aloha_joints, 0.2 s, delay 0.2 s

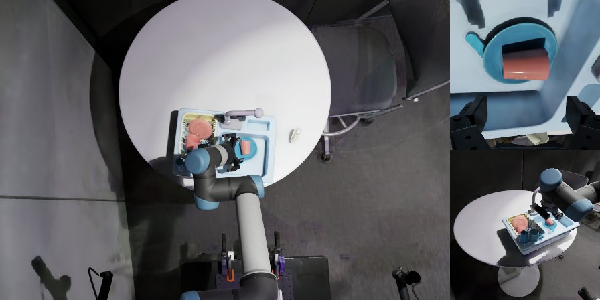R joints -178 -69 107 -143 -121 -94, 613 23 147, 23 -52 -82, 97 9 22, 65. Camera 413 88 1475, 15 -1 -99, -5 -100 0
[-3.112, -1.202, 1.861, -2.490, -2.120, -1.638, 0.77]

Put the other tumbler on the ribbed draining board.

[-3.176, -1.204, 1.940, -2.648, -1.983, -1.400, 0.77]
